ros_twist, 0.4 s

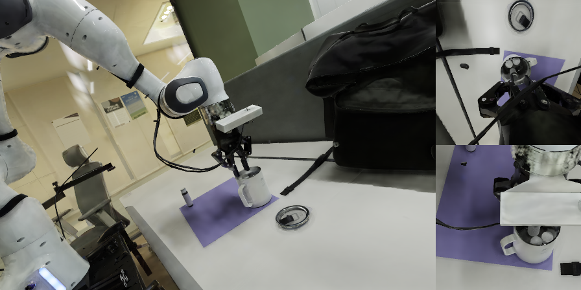R 541 -144 114, -1 1 -100, -100 8 1, 36. Camera 189 -700 352, 48 85 -20, 76 -52 -39

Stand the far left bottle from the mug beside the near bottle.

twist: {linear: {x: 0.002, y: 0.003, z: -0.031}, angular: {x: 0.00, y: 0.00, z: 0.00}}
gripper: {position: 0.036}
